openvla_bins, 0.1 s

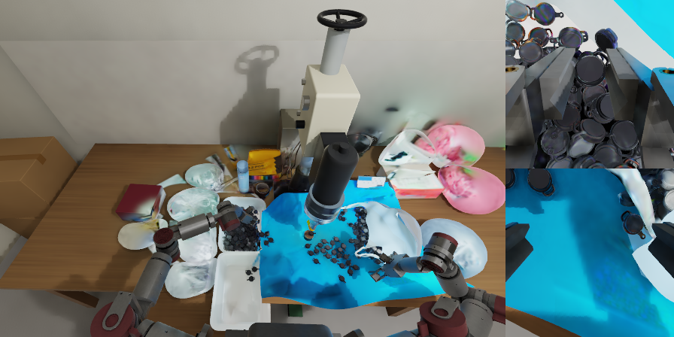R 546 432 1028, -1 41 91, 79 -56 26, 82. L 1 278 1268, 34 35 87, 69 54 -49, 23. Camera 1222, -1 -66 -75

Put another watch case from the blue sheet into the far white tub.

128 128 128 128 128 128 253 129 131 131 129 128 128 33
